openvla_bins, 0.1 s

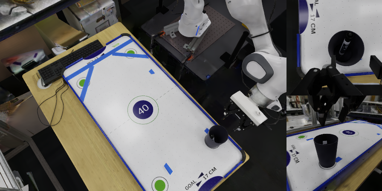R 371 123 950, -38 64 66, -55 -74 40, 60. Camera 1188, -2 -45 -89

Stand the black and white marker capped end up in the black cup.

128 129 128 128 128 128 174
